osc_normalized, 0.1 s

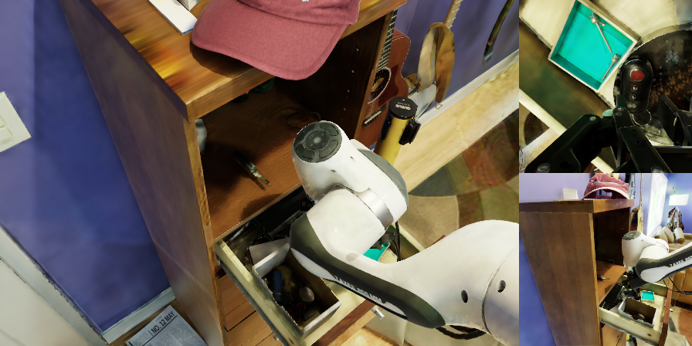R 524 -92 -74, 2 -31 -95, 62 75 -23, 31. Camera 220 293 764, 48 -30 -83, -53 -85 1

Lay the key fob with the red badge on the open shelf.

[0.002, 0.001, -0.002, 0.000, 0.000, 0.000, 0.28]
